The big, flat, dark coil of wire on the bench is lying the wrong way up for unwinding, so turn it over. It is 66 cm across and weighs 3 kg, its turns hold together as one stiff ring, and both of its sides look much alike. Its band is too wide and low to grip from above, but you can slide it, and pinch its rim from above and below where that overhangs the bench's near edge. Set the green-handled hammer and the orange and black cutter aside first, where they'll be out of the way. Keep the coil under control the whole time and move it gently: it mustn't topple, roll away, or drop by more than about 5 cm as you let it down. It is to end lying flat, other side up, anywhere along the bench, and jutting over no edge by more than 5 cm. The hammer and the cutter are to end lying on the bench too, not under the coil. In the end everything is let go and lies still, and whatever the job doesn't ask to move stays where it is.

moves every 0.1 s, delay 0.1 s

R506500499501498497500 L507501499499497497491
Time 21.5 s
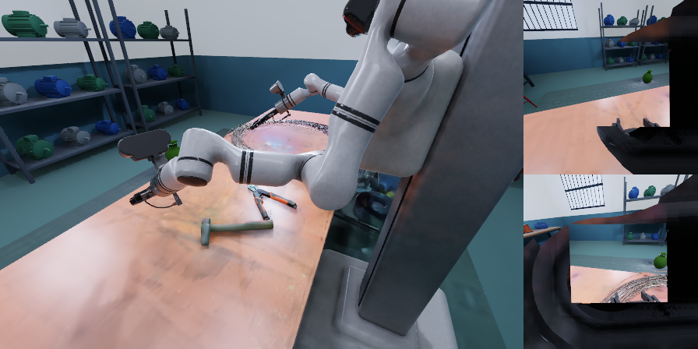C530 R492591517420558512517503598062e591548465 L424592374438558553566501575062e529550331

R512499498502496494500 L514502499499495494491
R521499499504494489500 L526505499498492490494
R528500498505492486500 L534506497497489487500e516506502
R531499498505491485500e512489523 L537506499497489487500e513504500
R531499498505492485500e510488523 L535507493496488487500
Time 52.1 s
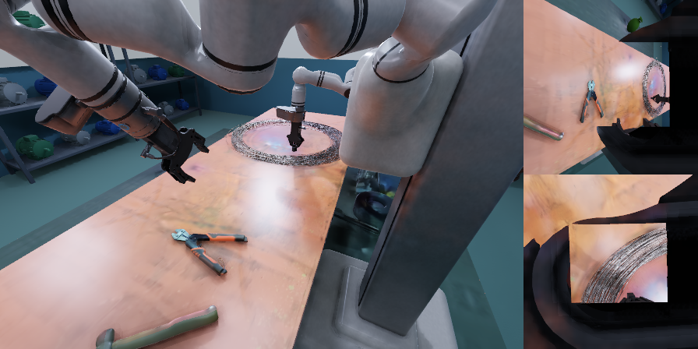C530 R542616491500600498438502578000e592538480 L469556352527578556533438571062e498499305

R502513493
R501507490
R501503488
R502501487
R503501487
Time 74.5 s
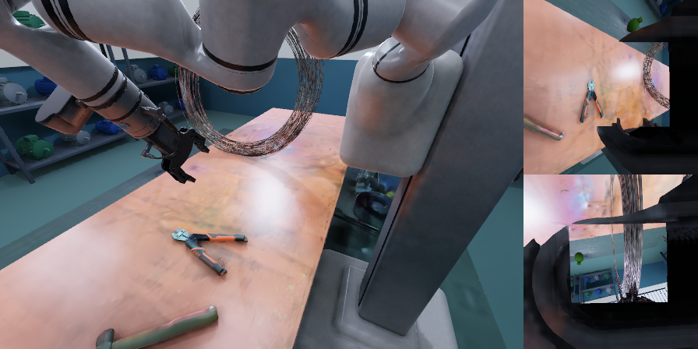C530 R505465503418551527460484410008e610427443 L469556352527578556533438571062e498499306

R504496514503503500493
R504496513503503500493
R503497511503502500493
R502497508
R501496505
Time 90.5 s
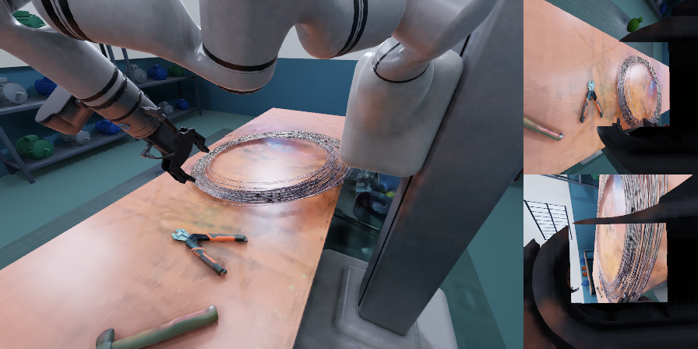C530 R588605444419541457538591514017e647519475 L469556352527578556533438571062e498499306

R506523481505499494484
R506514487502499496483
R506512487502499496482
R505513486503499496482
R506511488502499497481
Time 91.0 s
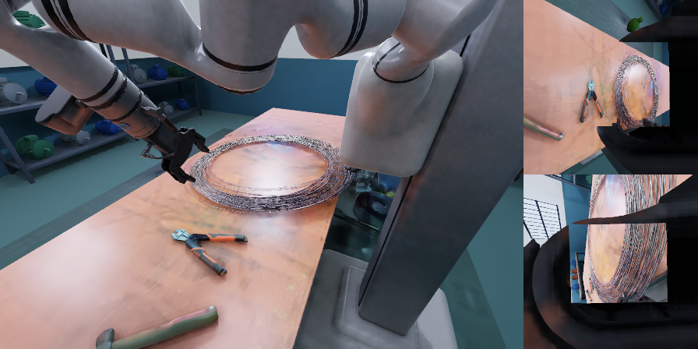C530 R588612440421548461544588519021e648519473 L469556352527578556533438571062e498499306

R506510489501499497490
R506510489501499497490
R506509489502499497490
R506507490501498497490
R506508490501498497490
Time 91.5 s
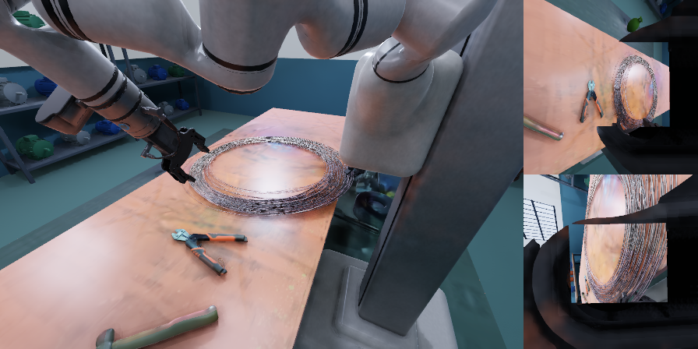C530 R587615438422551464547586521023e649520471 L469556352527578556533438571062e498499306

R506509490501498497490
R506509489501498497490
R506506490
R507504492
R507504492
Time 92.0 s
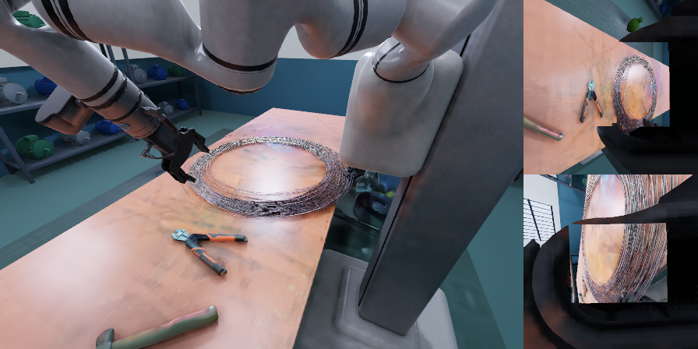C530 R587617437422553465548585522023e649520470 L469556352527578556533438571062e498499306

R507503492
R507503492
R507503492
R507503493
R506503494
R506502496
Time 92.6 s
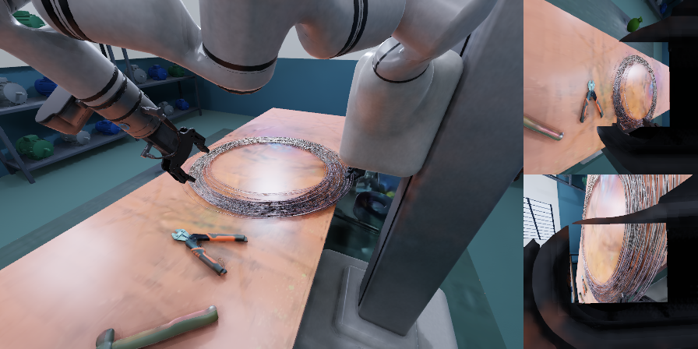C530 R587617436423553464548585522024e649520470 L469556352527578556533438571062e498499306

R505502497
R504502498
R502501499
hold
hold
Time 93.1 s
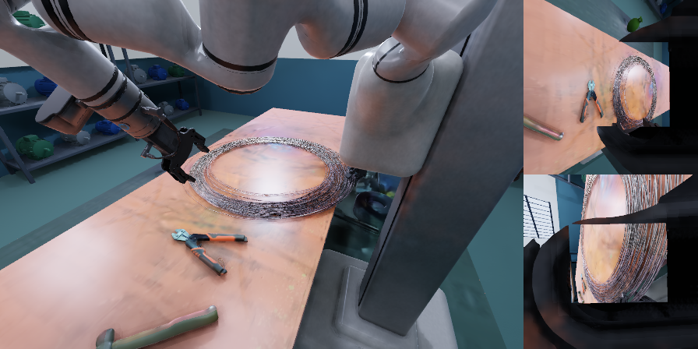C530 R588618435424554464549584523024e650520470 L469556352527578556533438571062e498499306

hold
R501500501500500500522
R501500501500500500522
R498500502500501501518
R496502505
R497501503
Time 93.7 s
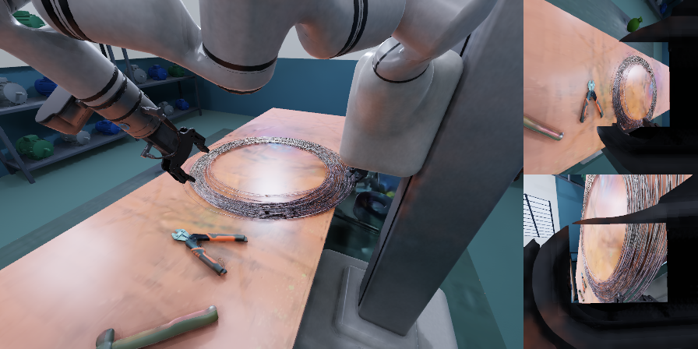C530 R589618434424553463548585522044e650520470 L469556352527578556533438571062e498499306

R499501502
hold
R504500499501503499500
R507499496501505498500
R515500492500509496500
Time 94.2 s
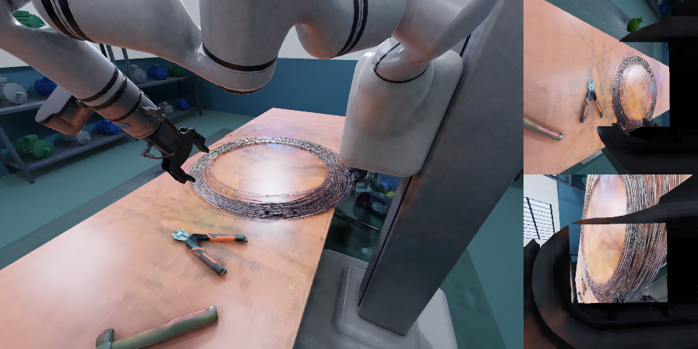C530 R589617434423554466550584521044e652519467 L469556352527578556533438571062e498499306

R520500493501512496500
R522500489501513495500
R520499489501513495500
R512499493500508497460
R504500498500503499460
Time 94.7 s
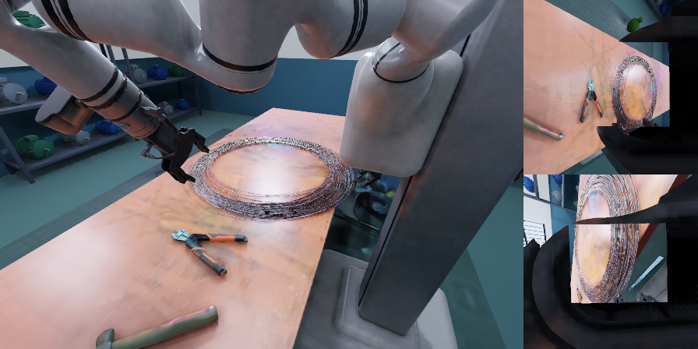C530 R599617430422561482559580513032e658515456 L469556352527578556533438571062e498499306

R499500501500501500469
R500500500500500500488
hold
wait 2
R496500501
R491500502
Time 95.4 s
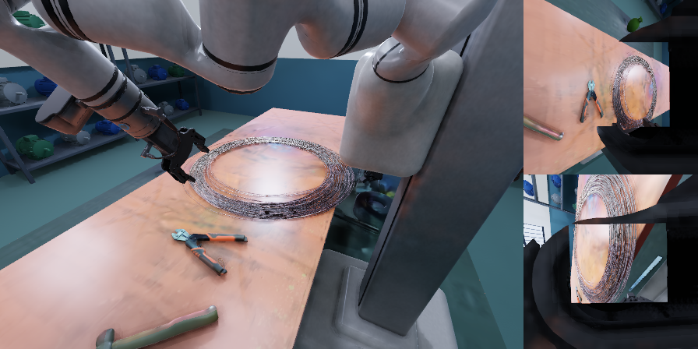C530 R598617430422561483559580513000e659515456 L469556352527578556533438571062e498499306

R489500504
R490500505
R490500504
R491500504
R492500504
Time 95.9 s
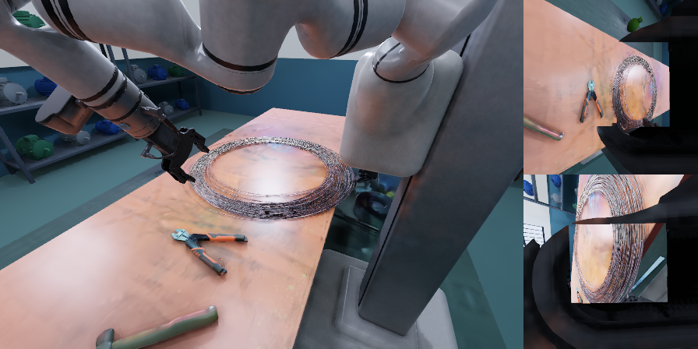C530 R593617431422560483559580513000e659515457 L469556352527578556533438571062e498499306

R493500504
R493500503
R493501503
R491500504
R492500504
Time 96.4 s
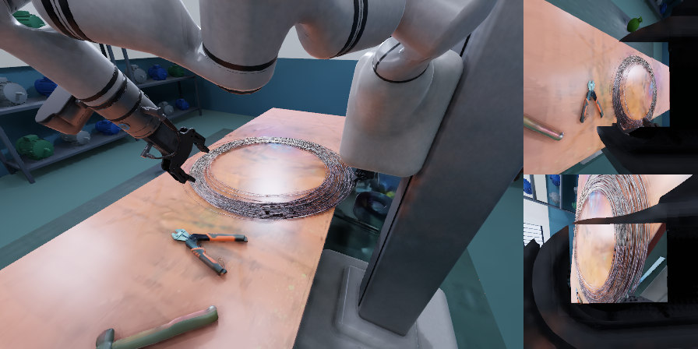C530 R590617432423561482560579513000e658514458 L469556352527578556533438571062e498499306

R494500504
R495500504
R495500504
R495500505
R495500505
R495500504
R495500504
R495500505
R495500505
R495500504
R495500504
R495500504
R492499505
R489499506
R489499507
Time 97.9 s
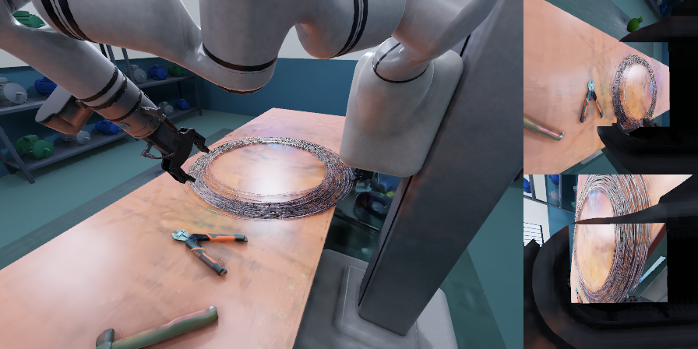C530 R589617431423561482560579513000e658514459 L469556352527578556533438571062e498499306

R489499508
R488499509
R488499509
R491499508
R493499507
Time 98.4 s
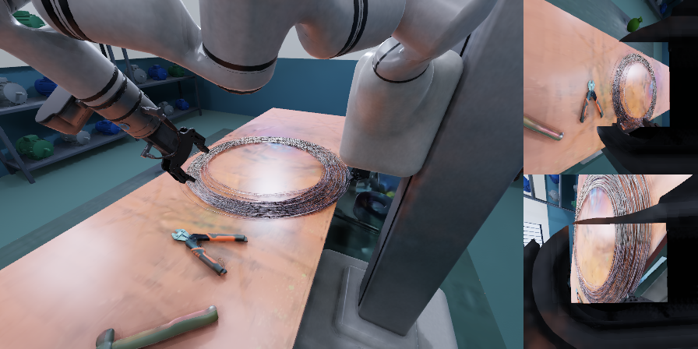C530 R587617432423561482560579513000e658514459 L469556352527578556533438571062e498499306

R494499507
R494499507
R494499507
R494499507
R494499507
R494499507
R494499507
R494499507
R494499507
R494499507
R494499507
R501497505
R508495502
R519484504501503500540
R528477504500503497540
R527466515500505493540
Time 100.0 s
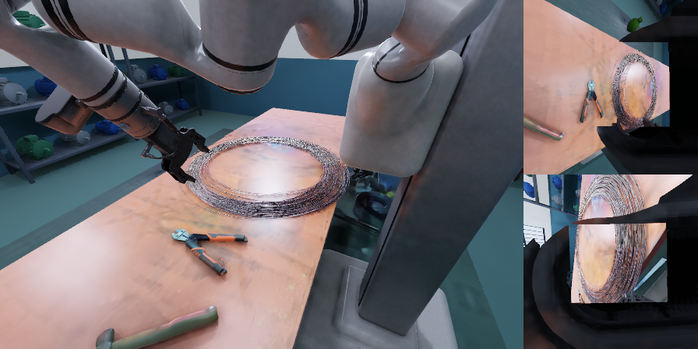C530 R593611434423561485560579512029e660506459 L469556352527578556533438571062e498499306

R521457525501507491534
R522456530502508490521
R524457528502507489510
R516476516501504493500
R509495504
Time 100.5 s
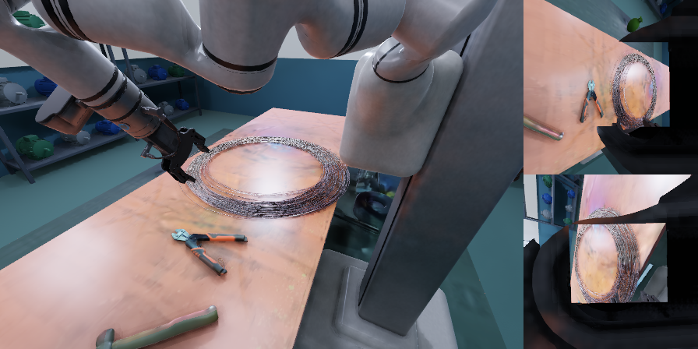C530 R601591446430572495571570505061e662481461 L469556352527578556533438571062e498499306

R502500500
hold
hold
hold
hold
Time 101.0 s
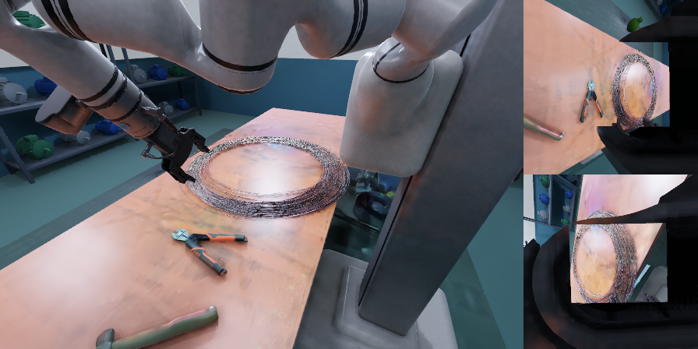C530 R601591446431572495572569505061e661479462 L469556352527578556533438571062e498499306

hold
hold
hold
hold
hold
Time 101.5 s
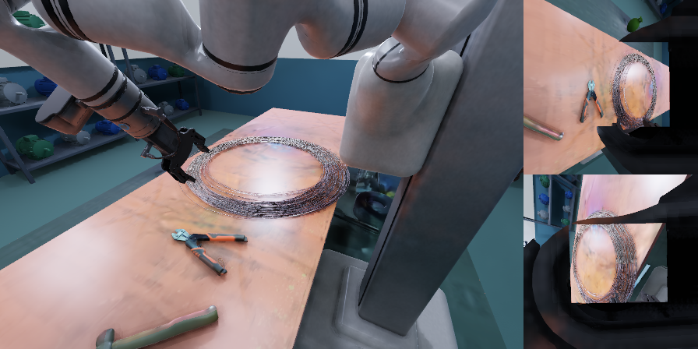C530 R601591446431572495572569505061e661479462 L469556352527578556533438571062e498499306

hold
hold
hold
hold
hold
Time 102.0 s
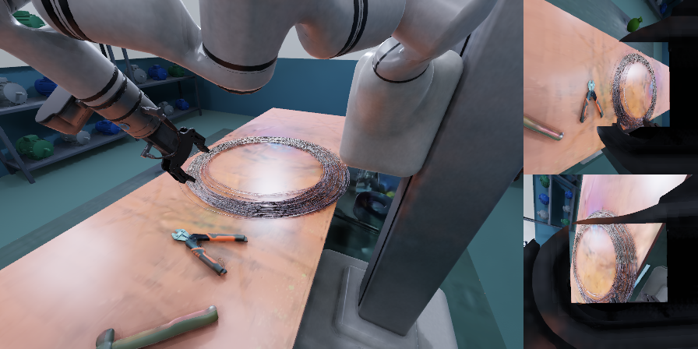C530 R601591446431572495572569505061e661479462 L469556352527578556533438571062e498499306

done
